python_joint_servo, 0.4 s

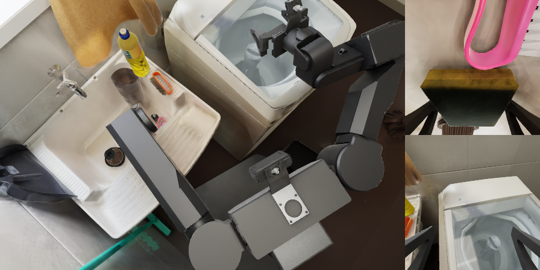R joints -100 50 76 -134 -44 -76 87, 538 -213 537, 93 3 -37, 5 -100 4, 99. L joints -89 -172 5 61 102 -28 -28, 589 288 22, -9 27 -96, -94 -33 0, 82. Torso joints 134. Base. Camera 220 172 1127, 22 -12 -97, -49 -87 0
right.servo_j([-1.739, 0.871, 1.332, -2.345, -0.772, -1.323, 1.522])
right.gripper.move(0.099)
left.servo_j([-1.559, -2.997, 0.081, 1.063, 1.786, -0.493, -0.480])
left.gripper.move(0.082)
torso.move(0.134)
base.move(0.000, 0.000, 0.000)

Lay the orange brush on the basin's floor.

left.servo_j([-1.463, -2.972, 0.103, 1.122, 1.743, -0.513, -0.529])
left.gripper.move(0.083)
base.move(0.000, 0.000, -0.001)
